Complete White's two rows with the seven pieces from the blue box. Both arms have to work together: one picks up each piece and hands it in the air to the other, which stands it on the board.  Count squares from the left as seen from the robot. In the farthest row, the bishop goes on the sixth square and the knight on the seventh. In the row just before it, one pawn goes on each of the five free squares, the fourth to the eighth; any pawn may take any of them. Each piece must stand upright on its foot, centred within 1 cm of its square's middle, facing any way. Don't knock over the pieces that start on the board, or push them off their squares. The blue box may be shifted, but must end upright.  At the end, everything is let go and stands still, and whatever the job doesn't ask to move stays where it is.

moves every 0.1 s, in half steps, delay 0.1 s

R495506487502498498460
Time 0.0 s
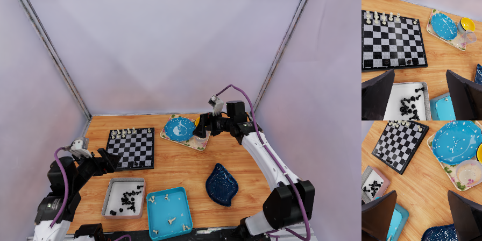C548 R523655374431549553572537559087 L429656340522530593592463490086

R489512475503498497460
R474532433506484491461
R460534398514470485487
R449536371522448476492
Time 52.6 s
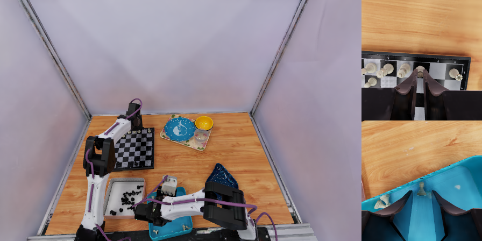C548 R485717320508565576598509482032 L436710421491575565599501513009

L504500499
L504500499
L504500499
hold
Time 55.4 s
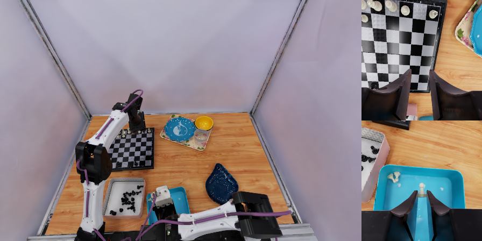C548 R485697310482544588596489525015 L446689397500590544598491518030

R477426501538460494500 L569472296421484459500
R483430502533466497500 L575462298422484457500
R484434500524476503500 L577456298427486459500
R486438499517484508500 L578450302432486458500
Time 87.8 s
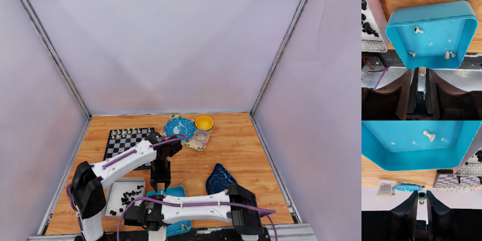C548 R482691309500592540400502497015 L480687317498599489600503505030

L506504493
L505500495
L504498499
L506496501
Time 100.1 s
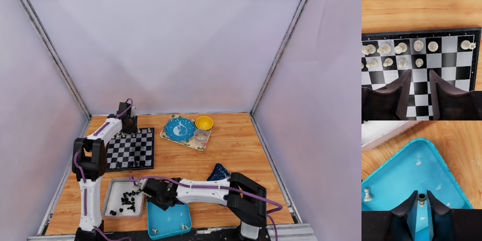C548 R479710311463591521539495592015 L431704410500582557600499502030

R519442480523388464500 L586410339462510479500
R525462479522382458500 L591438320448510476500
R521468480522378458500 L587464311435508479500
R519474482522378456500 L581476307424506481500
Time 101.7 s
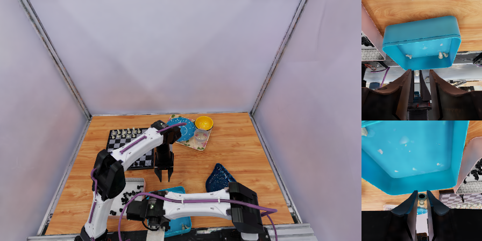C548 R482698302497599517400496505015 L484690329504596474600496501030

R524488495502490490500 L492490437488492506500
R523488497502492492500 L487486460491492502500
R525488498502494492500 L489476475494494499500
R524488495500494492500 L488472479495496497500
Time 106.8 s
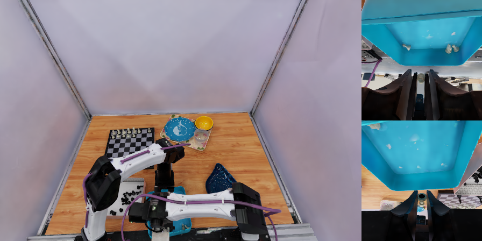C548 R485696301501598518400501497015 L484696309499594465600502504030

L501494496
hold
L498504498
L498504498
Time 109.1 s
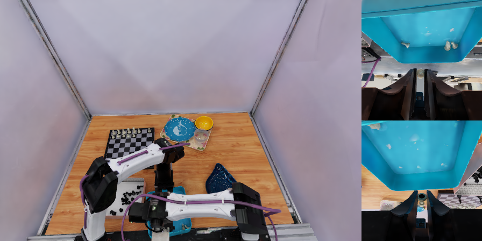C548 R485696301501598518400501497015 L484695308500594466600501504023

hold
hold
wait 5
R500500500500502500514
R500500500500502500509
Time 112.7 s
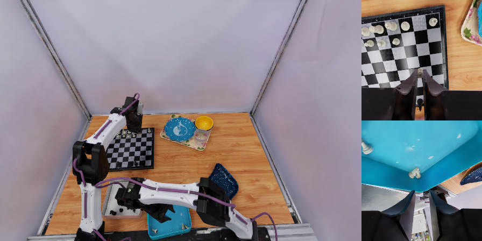C548 R491699296531595507551477583024 L443693401507586551600496493008

R521506499531610489500 L478508561528498504500
R523508497528596486500 L492496545524500503500
R530510497520568484500 L494482544524498501500
R532508495512548484500 L494474544522498501500
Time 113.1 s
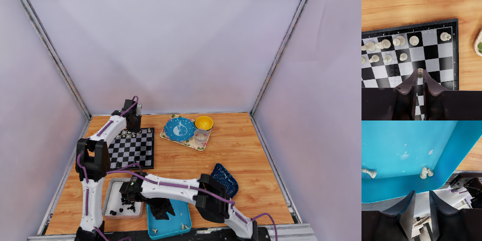C548 R491700296536593503586465538024 L439701409504584555600499494008

R530504497507528487500 L493474539522498501500
R527500498503518488500 L493470539520498503500
R525496500502510490500 L493470539520498503500
R524496501500506492500 L493470537520498503500
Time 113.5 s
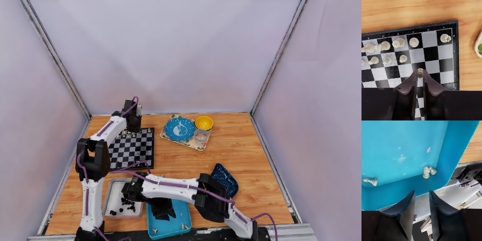C548 R492702295539592501589462524024 L439702409504583556600499494008

R524494501500504492500 L494470536518498500500
R524494501500504492500 L497472532516498500500
R520494503499504494500 L497476524513498499500
R516492502 L496482516508498500500
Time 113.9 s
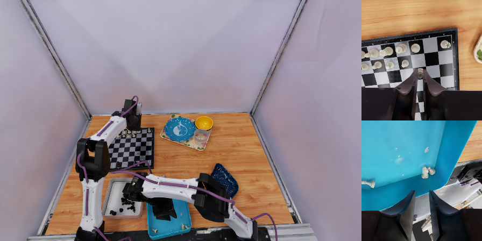C548 R493702295541591501589460522024 L438700412504580560600500494008

R510490500 L497484512506500499500
R506488499 L497488505
R504488499 L497490503
R502488498 L498494500
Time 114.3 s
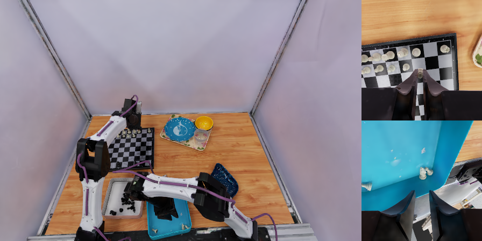C548 R494703295542591500589459521024 L438699414503578562600500494008

R504492499 L498494498
R504496499 L502494498
R504498499 L502494498
R504498499 L502494498
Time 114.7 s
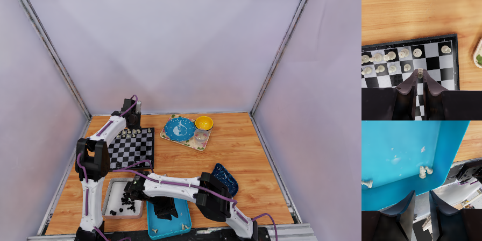C548 R494701295541591500589460521024 L438699414503578562600500495008

R504498499 L502496498
R504498499 L503496497
R504498499 L503498497
R504498499 L503498497
R504498499 L500498498
R504498499
R504498499
R504498499
R504498499
R510526492502500500500 L501510504502500500500
R518554486503500507500 L500522508504500499500
R515554487503500507500 L502524509
R498560491504500517500 L501536506
R472562496508500527500 L500546500
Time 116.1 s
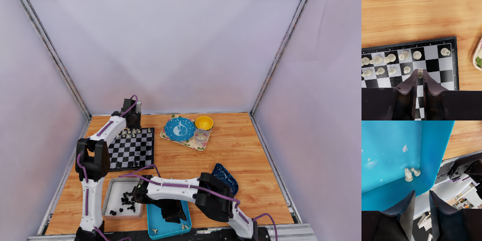C548 R503705293551586498584451522024 L438699415503577564600500495008

R468558497508500527500 L498546498
R466560496508500527500 L498548498
R464558498508500528500 L498544500498500502500
R466554498506500526500 L498540500
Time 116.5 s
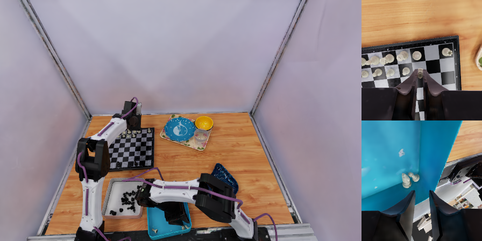C548 R507709291551586498584450522024 L438702415503576564600500495008

R464550496506500526500 L498544498
R458546495506500526500 L499550496
R459544493506502526500 L499554494
R459542491506502526500 L497556493494500501500
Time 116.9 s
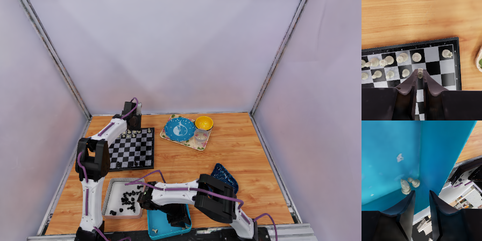C548 R509712290552586498584450522024 L438703416504576565600500494008

R461540491505502524500 L499556494494500501500
R461536491505500524500 L499554494494500501500
R461536489503500523500 L498558491492500500500
R464536488503500523500 L496562489491498502500
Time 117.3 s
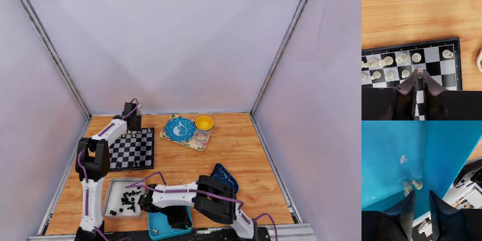C548 R509714289551586499584450522024 L438704416504575566600500494008

R463534490503500523500 L496560489491498502500
R461530493503500523500 L496560489491498502500
R458528496503502523500 L498556491492500500500
R458528496503502523500 L500552492492500500500
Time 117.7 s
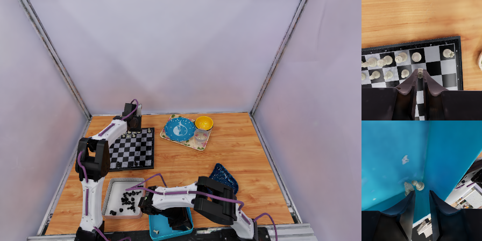C548 R510715288552585499583450522024 L438705415504576565600500494008

R458528496503502523500 L500552492492500500500
R458528496503502523500 L498554491492500500500
R459528499503502523500 L498550491492500500500
R459528499503502523500 L498540491492498500500
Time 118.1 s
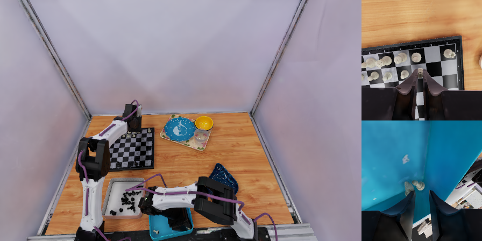C548 R510715288551586500584450522024 L438708415503576565600500494008

R461526501503500521500 L499518496
R460526503502500519500
R462526504502500517500 L500490502
R464524504502502517500 L500490502
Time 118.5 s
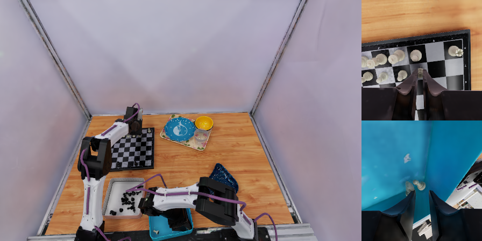C548 R509715288550587500585451522023 L438713414503579562600501495008

R466524505503502515500 L500490502
R466524505503502515500 L500490502
R466524505503502515500 L502490502
R466524505503502515500 L502490502
R466524505503502515500 L502492502
R466524505503502515500 L502492502
R466524505503502515500 L502492502
R466524505503500515500 L502492502
R466524505503500515500 L502492502
R466524505503502515500 L502492502
R466524505503502515500 L502492502
R466524505503500515500 L502492502
R466524505503500515500 L502492502
R469510503501500515500 L502494502
R470498503501500513500 L500494502
R468490505501500515500 L502494502
R464484506502500517500 L502494502
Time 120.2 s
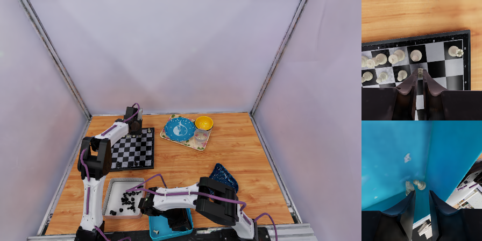C548 R509715287549587500585452522023 L438713414503579562600500495008

R463486508502500517500 L500494502502502500513
R467486509503500513500 L500498500502502500513
R477488511504500511500 L500498500500502500511
R481488512504500509500
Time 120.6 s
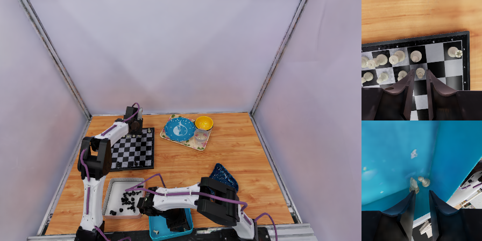C548 R507715287546589499587455521023 L438712414503578562600500495020

R483490512505498507500
R485490513505498507500
R485490511503498507500
R491492510 L497494493498500502500
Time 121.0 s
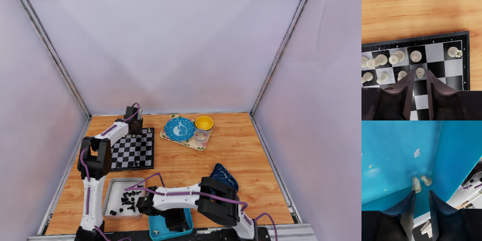C548 R505714287544590499588457521023 L438712414503578562600500495020

R496496509 L497490487493500503500
R500500508 L497456485493500503500
R503502505 L497424485493500503500
R503502505 L497394493498500502500
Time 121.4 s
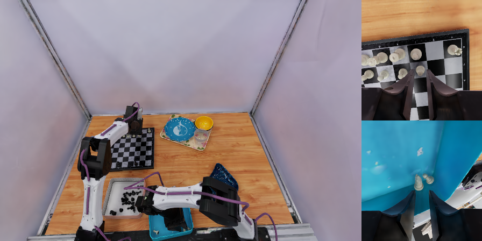C548 R504713287542591499589459521023 L438710413503579561600500495020

L498378498502500500500
L499406496
L498444489498500502500
L498490483491500502500
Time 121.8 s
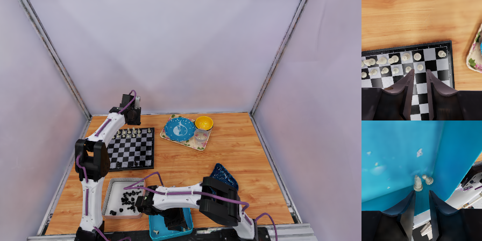C548 R504713288542591500588459521023 L438692417504575566600499495020

L496516481487500503500
L497518485489500504500
L498514491493500503500
L499518494493500503500
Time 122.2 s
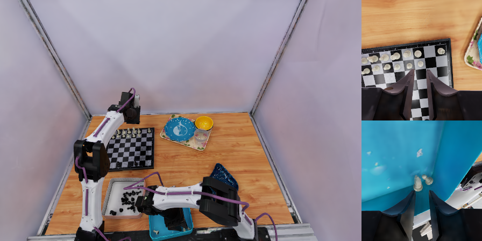C548 R504713288542591500588459522023 L438688415503576564600500495020

L499518494493500503500
L499518494493500503500
L501516496
L502514500
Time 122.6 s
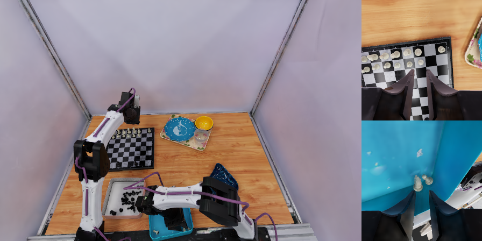C548 R504713288542591500588459522023 L438688414503577563600500495020

L502514500
L502514502
L502516500
L502516500
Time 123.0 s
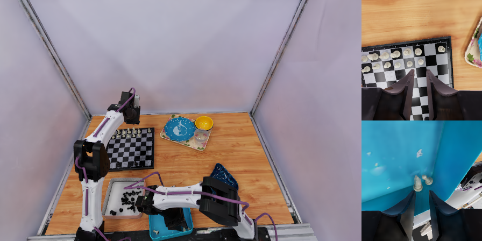C548 R504713288542591500588459522023 L438688414503578563600500495020

L502510500
hold
hold
hold
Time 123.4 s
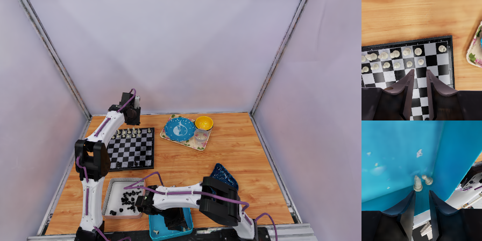C548 R504713288542591500588459522023 L438690414503578562600500495020

hold
R493506496500502500505
R485510493502504500505
R488516491
R492522492
R500524492
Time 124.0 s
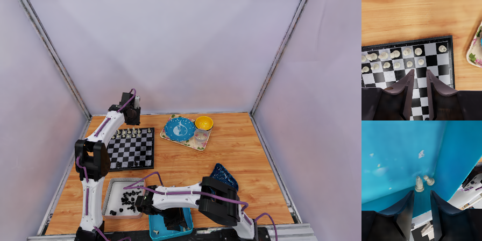C548 R504714288542591500589459521028 L437690414503578562600500495020

R506524491
R511522488
R515522487
R513520489
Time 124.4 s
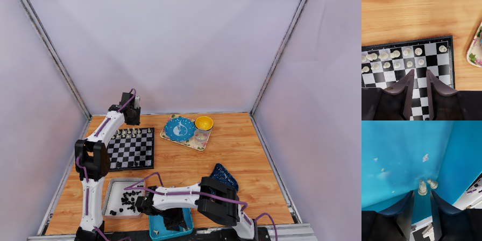C548 R503716288541591501589460521028 L437690414503578562600500495020

R517520488
R517518488499502494500
R515514489
R511510488
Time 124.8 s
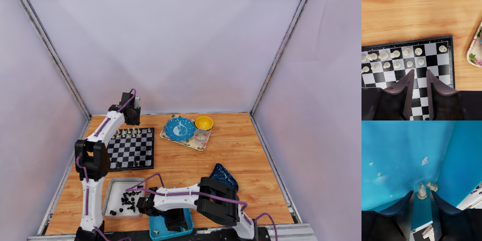C548 R504717288541591501589460520028 L437690414503578562600500495020

R510510490
R510508490
R511508488
R511508488
R510508490
R506506491
R504504493
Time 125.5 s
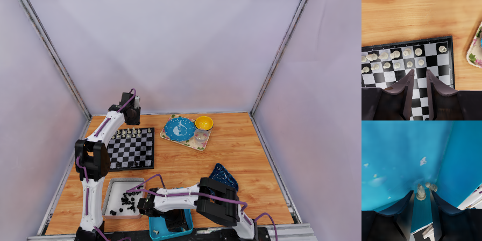C548 R505718287542591501589458520028 L437690415503578562600500495020

R501502496
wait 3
R500500498
R499502496
R501504496
R501508496
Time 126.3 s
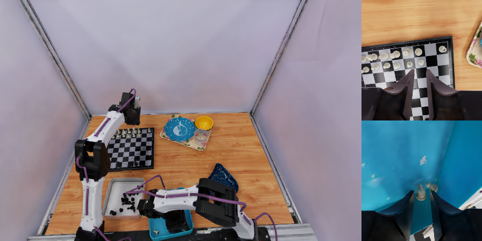C548 R506719286543590500589458520028 L437690415503578562600500495020

R502508498500500500480
R500506500500500500480
R500504500500500500486
R500504500500500500492
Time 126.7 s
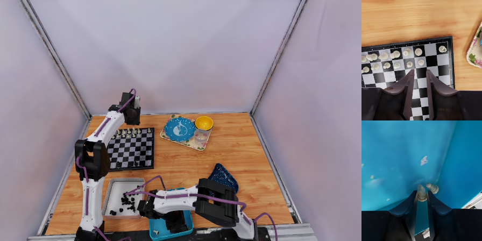C548 R506719286543590500588458520016 L437690415503578562600500495020

R500504500500500500492
R500504500500500502492
R502490500
R502476500500500500490
R502472502502500500490
R501470504504500499490
R492466519516500504490
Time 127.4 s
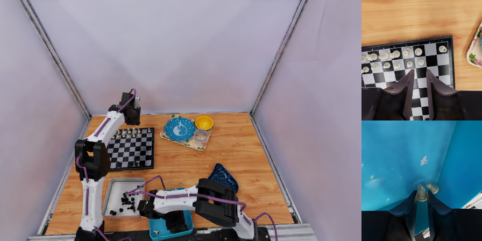C548 R506719286543590500588458520017 L437690414503578562600500495020

R483462531527500506490
R467462544540498511490
R453464551551498518490
R462472542543498516490
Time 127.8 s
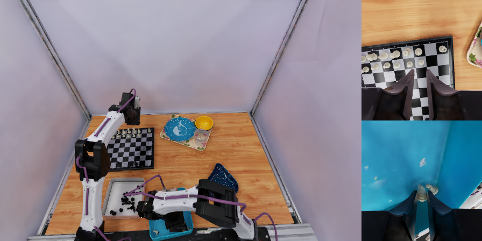C548 R505719287543590505588456516017 L437690414503578562600500495020

R472482535536498514490
R478484526524498512490
R481486522518498512490
R481486522514498511490
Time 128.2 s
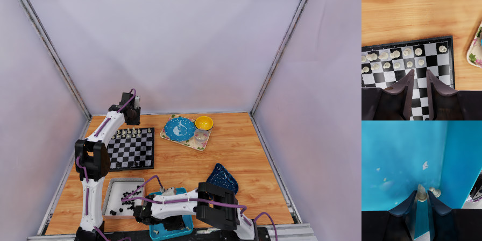C548 R503719290542589519589456511017 L437690414503578562600500495020

R481486522514500511490
R481486522514500511514
R481486522514500511511
R481486522512498511510
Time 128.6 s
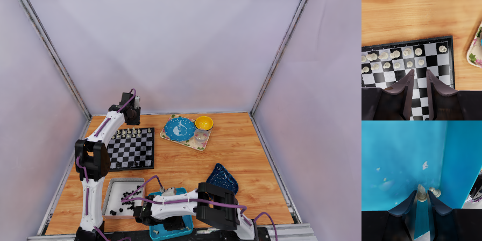C548 R503718290542589520589456511022 L437690414503578562600500495020

R481486518510498510500
R485486513506498510500
R488488508503500507500
R492482500
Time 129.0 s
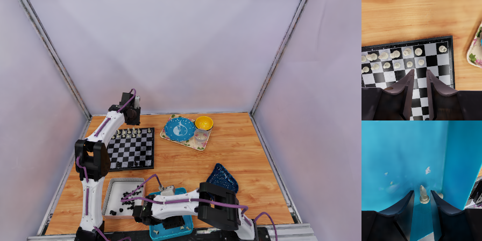C548 R501718292539589524590458509027 L437690414503578562600500495020

R493478496497500503500
R489488493493496511500
R488496489492492517500
R495504487487484532500
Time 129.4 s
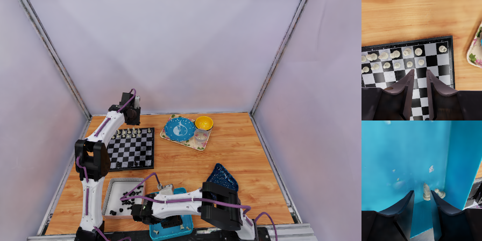C548 R499716293534590526592462509027 L437690414503578562600500495020

R506514481480478541500
R521520478479478536500
R513522478478480534500
R504526484483486521500
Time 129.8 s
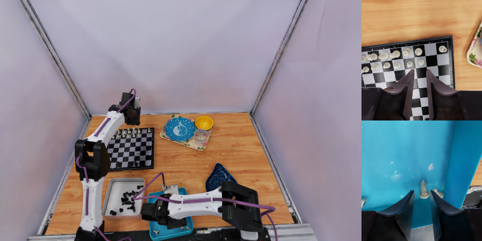C548 R500715292514596525597481516027 L437690414503578562600500495020

R507530485486490507500
R505526487488492499500
R507522487488494497500
R511520486489494495500
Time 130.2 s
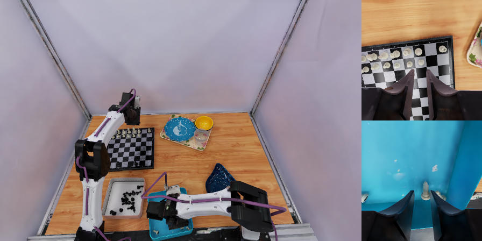C548 R500716292506597523598489519027 L437690414503578562600500495020

R515520487489494493500
R515520487489494493500
R518520486489496493500
R515518487489496493500
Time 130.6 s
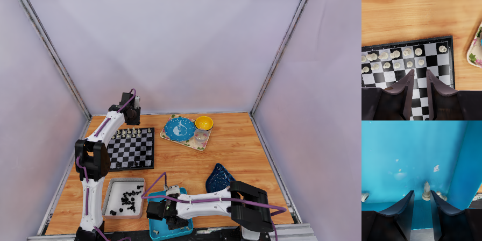C548 R500717291505597522597490521027 L437690414503578562600500495020

R510512492493498494500
R505508497
R502506498
R502504500
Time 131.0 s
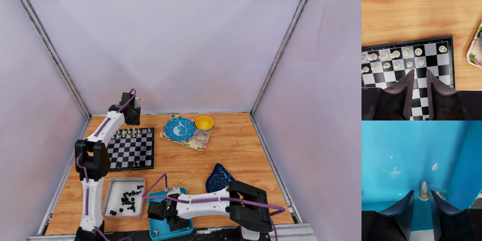C548 R501718290507598518597489523027 L437690414503578562600500495020

hold
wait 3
R507498497497500493500
R513498495495500487500
R518496492492502482500
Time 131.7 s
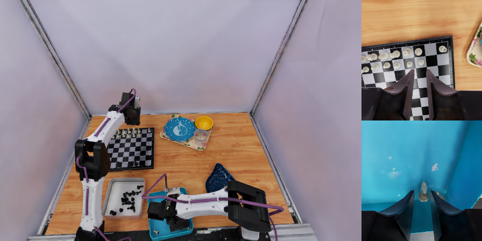C548 R502719290508598518597488523027 L437690414503578562600500495020

R515490489491500484500
R509490490491500484500
R502492490491500484500
R495494495494500488500
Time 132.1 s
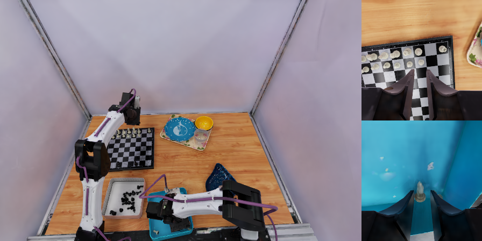C548 R503720289514598515596482522027 L437690414503578562600500495020

R495498497495500493500
R497498497
R497498497
R497498497
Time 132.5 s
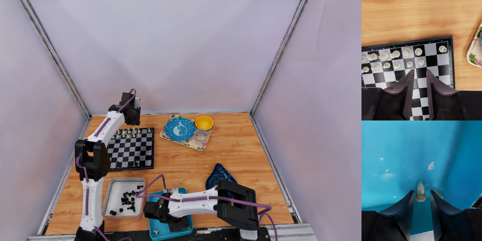C548 R503720289519597514595478523027 L437690414503578562600500495020

R495498497
R497498497
R497498497
R497498497
R497498497
R497498497
